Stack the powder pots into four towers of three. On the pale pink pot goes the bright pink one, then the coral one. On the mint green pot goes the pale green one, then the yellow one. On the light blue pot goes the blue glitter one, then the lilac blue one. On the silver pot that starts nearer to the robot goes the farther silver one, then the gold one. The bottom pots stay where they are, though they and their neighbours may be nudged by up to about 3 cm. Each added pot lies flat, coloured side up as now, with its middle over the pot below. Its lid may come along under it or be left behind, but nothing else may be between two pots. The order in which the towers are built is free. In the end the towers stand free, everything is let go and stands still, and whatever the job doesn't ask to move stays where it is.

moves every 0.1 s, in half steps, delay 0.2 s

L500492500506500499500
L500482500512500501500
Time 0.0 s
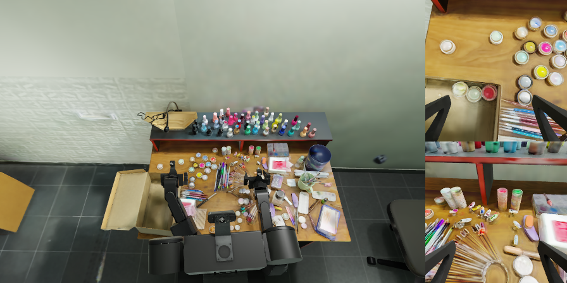C559 R556822393493536593600501507099e574819273 L443820386498581558600500503099e461819290

L501476497512500501500e467506481
L501474493511500499500e456506478
L516484512506510506500
L539490536502514504500
L542492536501512502500e471494527
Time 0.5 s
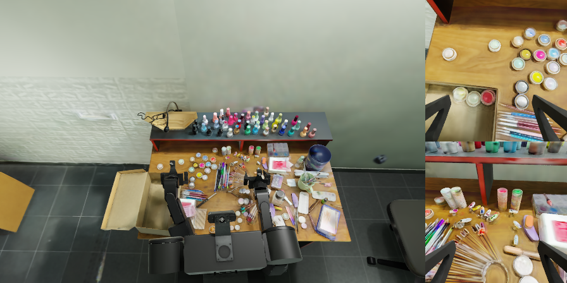C559 R556822393493536593600501507099e574819273 L444816386499577564600500502099e457819290

L545498542497512499500e464492535
L549512540491518505500
L554516546490518503500
L561516547489518501500
L561524542486518503500e481482553
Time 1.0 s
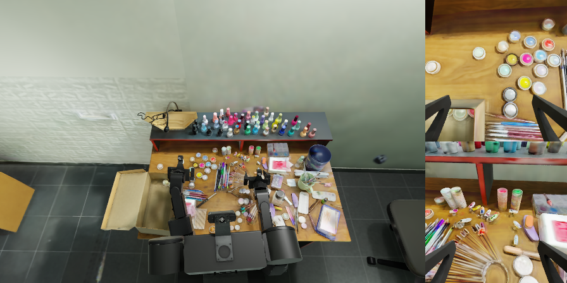C559 R556822393493536593600501507099e574819273 L456818396505580560599502488099e453817298

L566524542487518500500e477480555
L560528540485522506500
L546532539482518505500
L549532537484516504500
L556534536481516503500e493470558
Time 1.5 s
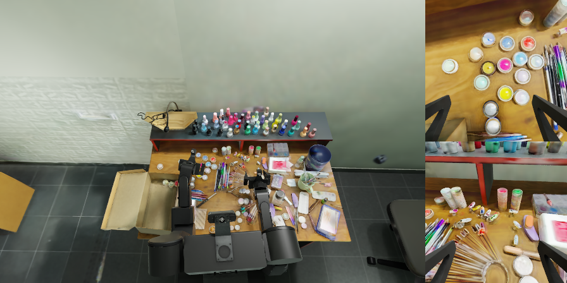C559 R556822393493536593600501507099e574819273 L470824405511587549597503474099e451813309

L559536530480516504500e491466559
L549530528483516507500
L527526522487510505500
L524524515488508502500
L526520511489508501500e490478532
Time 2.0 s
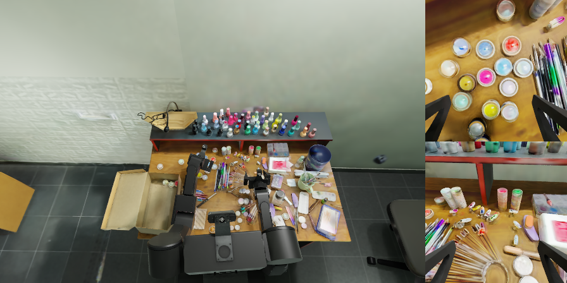C559 R556822393493536593600501507099e574819273 L480833411511593535593502463099e450807320

L526512511493508499500e488478529
L512510510496508505500
L497510511495502503500
L500510509495502503500
L506506511495504503500
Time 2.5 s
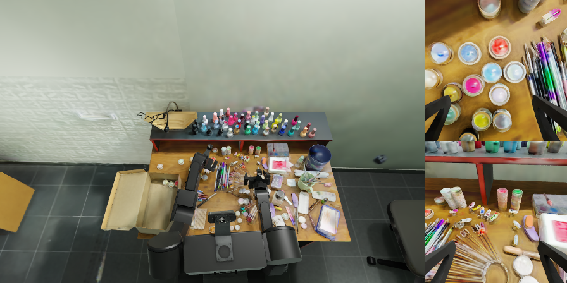C559 R556822393493536593600501507099e574819273 L485837412513595528591500458099e450803326

L512504510496504502500e486478525
L511500508e483480523
L495498507500504504500
L488498507
L490496507
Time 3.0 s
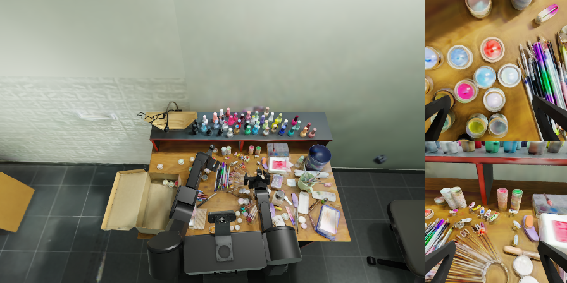C559 R556822393493536593600501507099e574819273 L488839413512596525589500455099e449800329

L495494507
L495492507
L497494506
L497498504
hold
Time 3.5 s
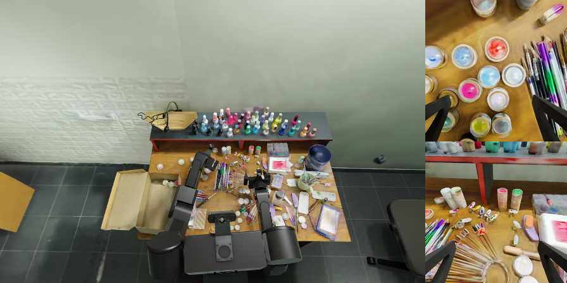C559 R556822393493536593600501507099e574819273 L487838414512596525590500455099e448800330

hold
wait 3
Le476486510
Le453472523
L486500503502502508500e444460530
L496498500e445454534
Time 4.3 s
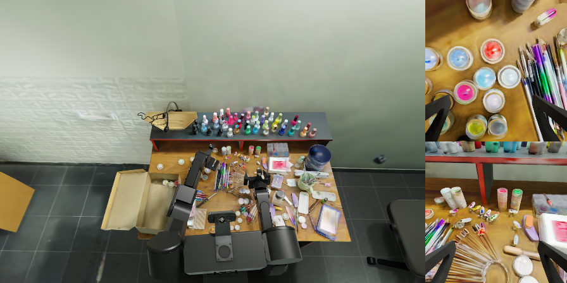C559 R556822393493536593600501507099e574819273 L487839414513596524590499456099e444797332

L503500496e449448536
L498502496e451440540
L491502496e448432543
L487504498e454424545
L490508494e463420545
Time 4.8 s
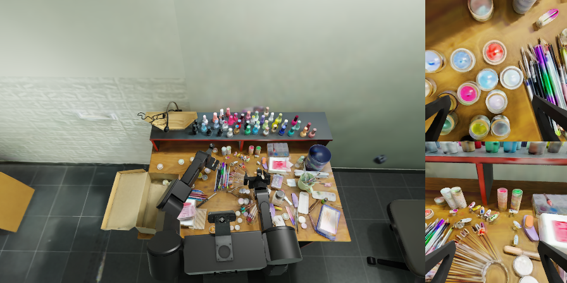C559 R556822393493536593600501507099e574819273 L488838414513596526589500454099e434786340

L491510491e470416546
L486512491497496504500e475410547
L482508496497496504500e482424539
L482508496497496504500
L486510496496494502500
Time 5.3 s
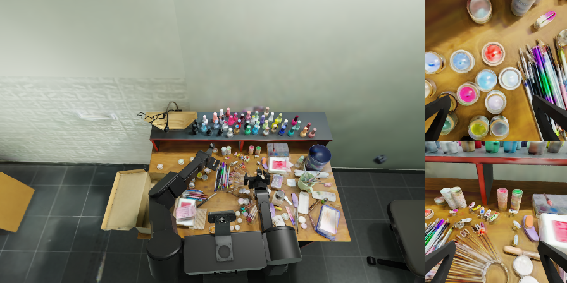C559 R556822393493536593600501507099e574819273 L488837414513596526589501454099e430775346

L492512493
L494504497
L492500502
hold
hold
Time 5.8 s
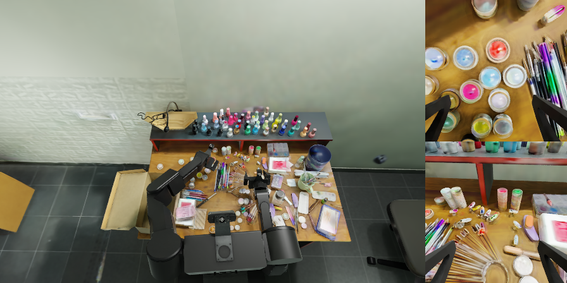C559 R556822393493536593600501507099e574819273 L486838414511596525590501456099e429771348

L503502496
hold
hold
hold
hold
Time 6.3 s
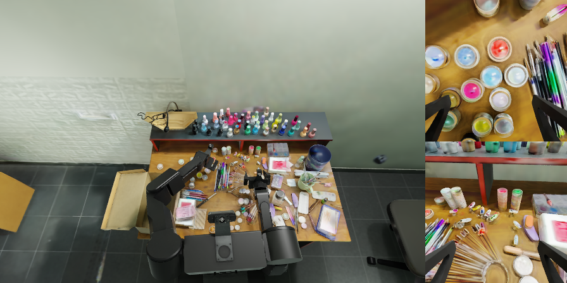C559 R556822393493536593600501507099e574819273 L486839414511596525590501456099e428770349

hold
L493500504500510500461
L485500506500522500461
L468500513501528502476
L453504518499530503500
L447510519500530504500
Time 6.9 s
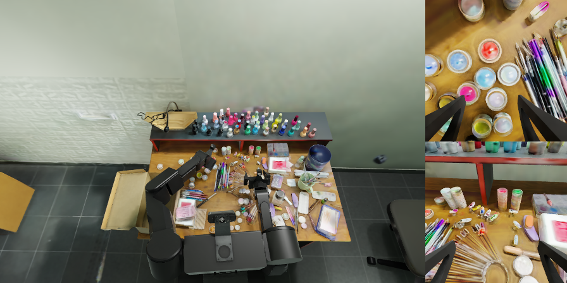C559 R556822393493536593600501507099e574819273 L488837413518596523580499440057e427767350

L450512520500528504500
L459516517498530505500
L464520517500532504500
L474522516501514506500
L489522508498498505500
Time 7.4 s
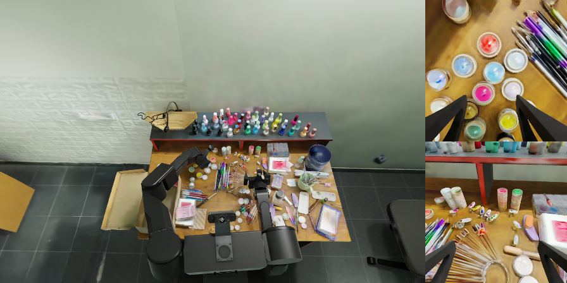C559 R556822393493536593600501507099e574819273 L480839416525596516555499417059e426762351

L512522498
L517524493
L510528493
L507526492
L509522491
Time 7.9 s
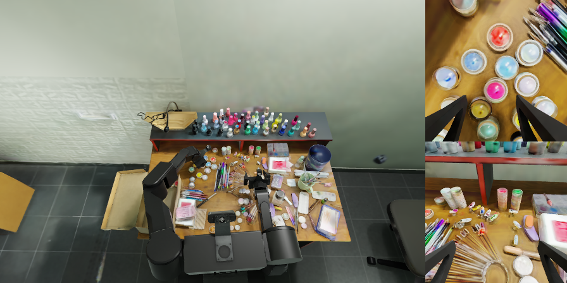C559 R556822393493536593600501507099e574819273 L477841418524596517556501417059e427761352

L512520489
L512520489
L510520488
L510520488
L510518488
L503512494
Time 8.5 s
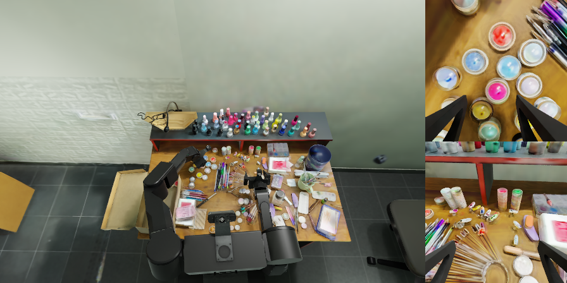C559 R556822393493536593600501507099e574819273 L478842417523596516556501417059e428761353

L499504498
hold
hold
hold
L500508500500500500486
L501514502500500500486
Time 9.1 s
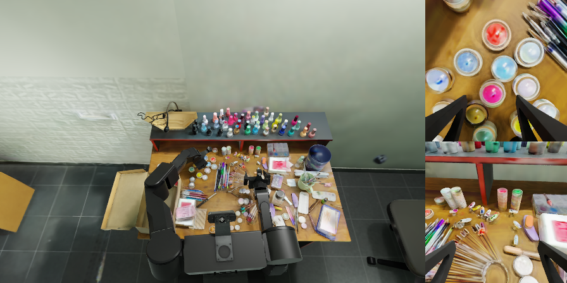C559 R556822393493536593600501507099e574819273 L478844417523596516556500417056e429762353

L502518499500500500493
L504516498
L501516497
L500516500
L501514497
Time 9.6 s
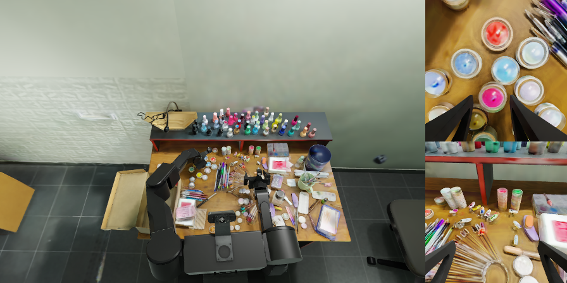C559 R556822393493536593600501507099e574819273 L478847417523596516556500417044e430763353

L501508497
L502504499
hold
hold
hold
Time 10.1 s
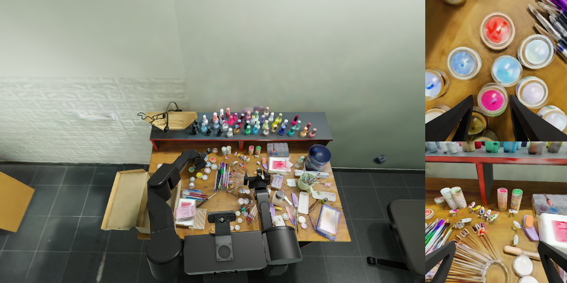C559 R556822393493536593600501507099e574819273 L478848417523596516556500417044e431764353

hold
L502500499500500500476
L500500500500500500476
L500500500500500500488
L500500500500500500488
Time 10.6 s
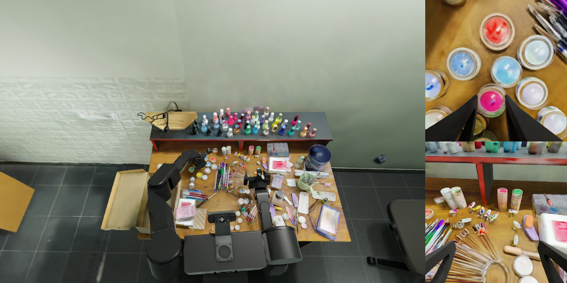C559 R556822393493536593600501507099e574819273 L478848417523596516556500417033e432764353

L500500500500500500488
L496494505
L490490507
L484462508
L481434510
L465424507504492498490
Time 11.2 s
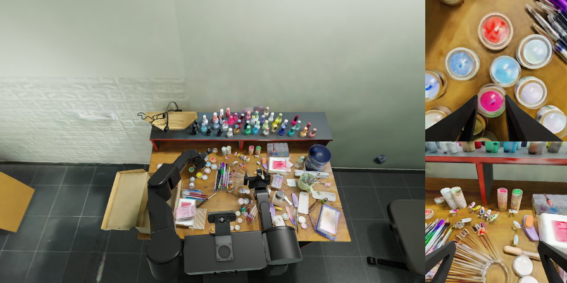C559 R556822393493536593600501507099e574819273 L478848416522597514555499417033e429763352

L441420513507482496490
L427438507505480497490
L424452502504482498490
L435460501504484495490
L433464502504484495490
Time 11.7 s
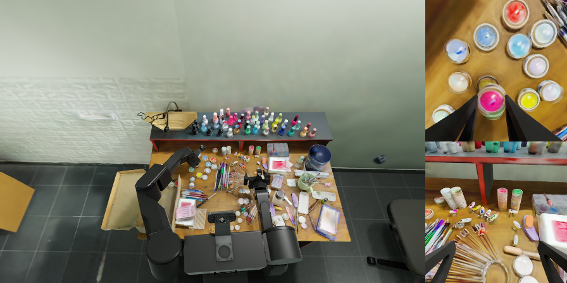C559 R556822393493536593600501507099e574819273 L466838415519597516566500425033e417760348

L423468500503482496490
L422474499502482499490
L421478497502482499490
L423482496501482497490
L423484496501482497490
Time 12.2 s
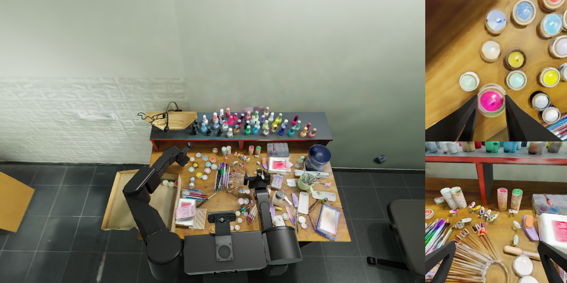C559 R556822393493536593600501507099e574819273 L447833415516596521577501436033e405757342

L418488496501482497490
L418488496501482497490
L412492497502480499490
L410494496502478499490
L405498496500476500490
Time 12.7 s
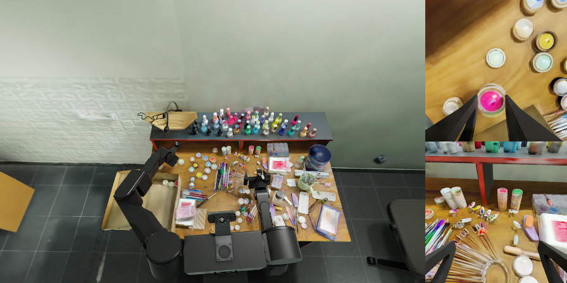C559 R556822393493536593600501507099e574819273 L433831415514596523584501445033e398756337

L410498496500478500490
L436496498500484500490
L444496498502486499490
L451498497501488497490
L445500495499488498490
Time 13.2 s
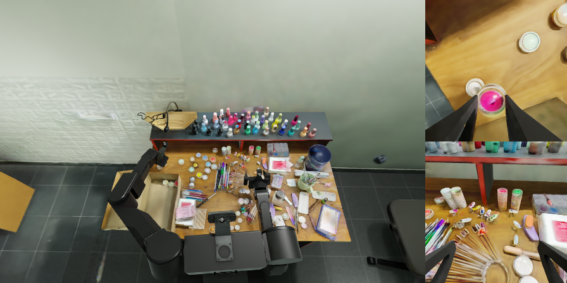C559 R556822393493536593600501507099e574819273 L419832414511596525590501456033e394755333

L445498495500486500490
L453496498502488499490
L464496497502492499490
L472500499500492500490
L479504500500494500490
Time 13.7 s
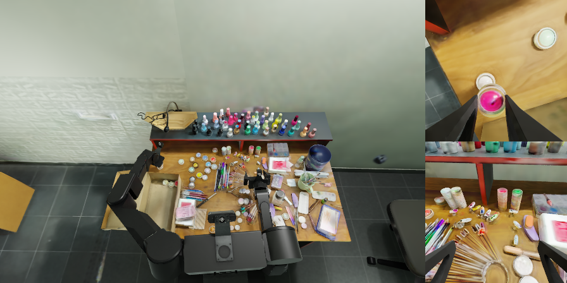C559 R556822393493536593600501507099e574819273 L413833414510596525592501461033e393755332

L485508501
L491510500
L496506500
hold
L504498503
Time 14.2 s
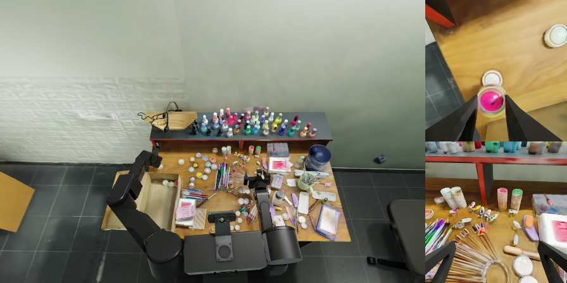C559 R556822393493536593600501507099e574819273 L410835414509596525593501464033e393756332

hold
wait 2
L501512506
L503522510
L502528508
L500524504
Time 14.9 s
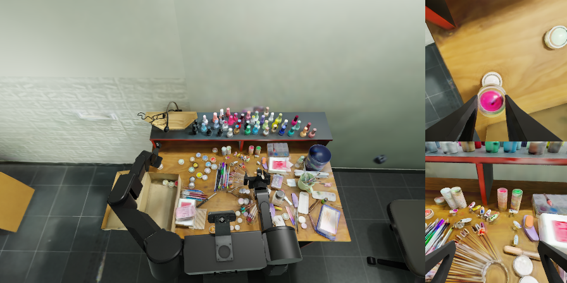C559 R556822393493536593600501507099e574819273 L411837415509596526593501464033e394756333

L492516502
L491514500
L494516501
L497516499
L501518497
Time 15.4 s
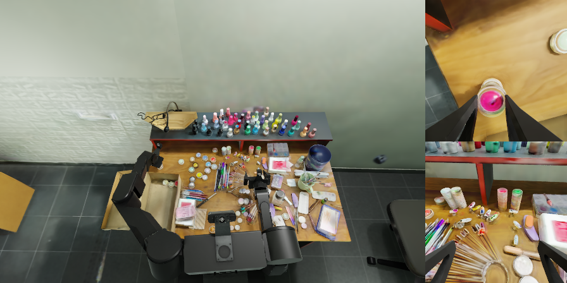C559 R556822393493536593600501507099e574819273 L411840417510596526593500464033e397758335

L498518496
L495514496
L496508497
L496502497
hold
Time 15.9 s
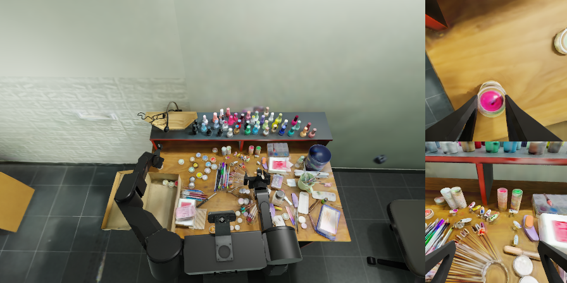C559 R556822393493536593600501507099e574819273 L411843416510596526593500464033e399759336

hold
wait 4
L495494503500500500528
L491486505500500500528
L489458508502500499520
L486430508
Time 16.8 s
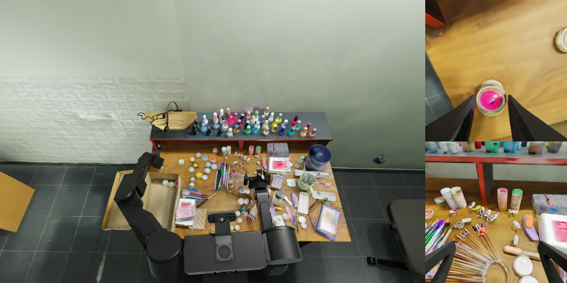C559 R556822393493536593600501507099e574819273 L411843415509597524593500463058e398759336

L520436516508496498500
L546456523514494497500
L583486515511500494500
L570494508506502494500
L575502505506502494500
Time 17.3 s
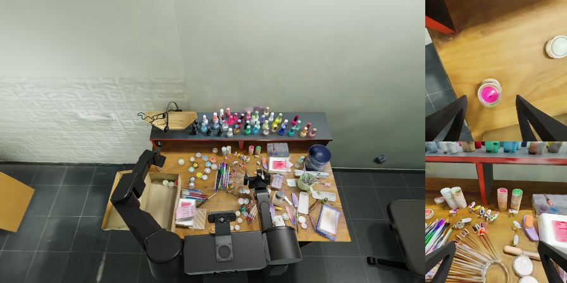C559 R556822393493536593600501507099e574819273 L417836418507595529595503468059e397758335

L580498509507496496500
L594494511508498494500
L582494509505504493500
L574494508506502494500
L569494511507496496500
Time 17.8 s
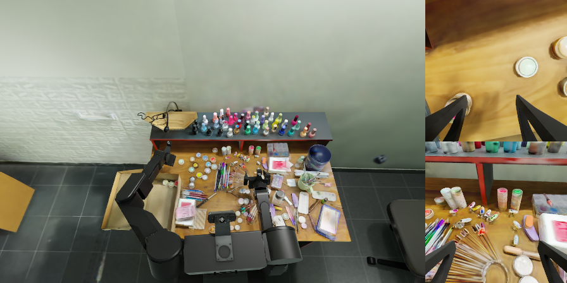C559 R556822393493536593600501507099e574819273 L433836420508594534596503471059e401762337

L588496507508498494500
L602496509510500493500
L598496509508500494500
L589496509509498495500
L587496510509496495500
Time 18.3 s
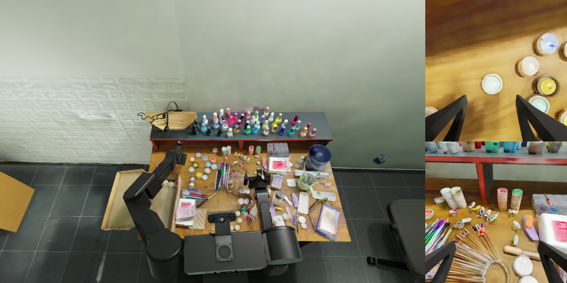C559 R556822393493536593600501507099e574819273 L450837422507591540597503477059e409766340

L590500506508496494500
L586500508508498494500
L585500507506498494500
L582502509507496496500
L582504509507496496500
